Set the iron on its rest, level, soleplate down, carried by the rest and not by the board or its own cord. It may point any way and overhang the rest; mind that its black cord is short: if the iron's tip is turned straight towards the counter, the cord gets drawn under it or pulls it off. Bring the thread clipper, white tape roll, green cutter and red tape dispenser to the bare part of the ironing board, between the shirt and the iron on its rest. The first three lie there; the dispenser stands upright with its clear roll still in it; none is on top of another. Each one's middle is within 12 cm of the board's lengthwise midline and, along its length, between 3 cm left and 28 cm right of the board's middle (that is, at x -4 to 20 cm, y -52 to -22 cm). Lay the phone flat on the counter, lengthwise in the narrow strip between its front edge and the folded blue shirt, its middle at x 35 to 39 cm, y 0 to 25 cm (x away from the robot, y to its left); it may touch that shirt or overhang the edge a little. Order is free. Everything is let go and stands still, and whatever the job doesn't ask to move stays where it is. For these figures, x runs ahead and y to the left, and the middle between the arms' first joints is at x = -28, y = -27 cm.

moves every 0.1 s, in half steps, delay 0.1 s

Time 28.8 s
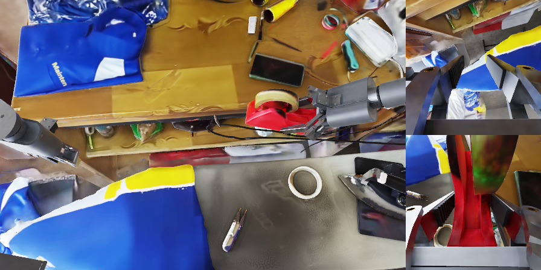C570 R546661309437578507512501599058e645627245 L423660290500600499598499480041e402627235

R453524398500472500490
R457536400500470500490
R468562416498482500490
R475578439
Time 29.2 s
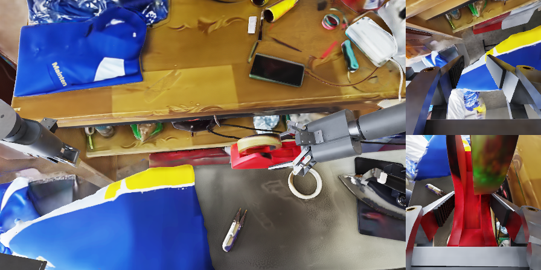C570 R538668293437577497497501600058e644632240 L423660290500600499598499480041e402627235

R484592451
R488598459
R494582468
R495564474
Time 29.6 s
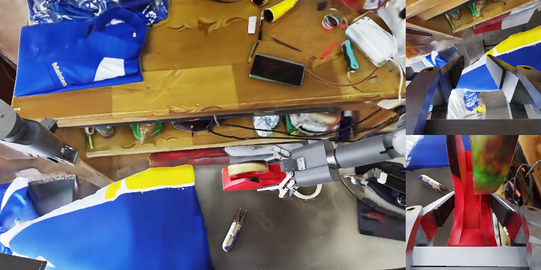C570 R536687285437577497496501600058e644639231 L423660290500600499598499480041e402627235

R497546486e491520474
R499536490e489516479
R496526496
R498524498
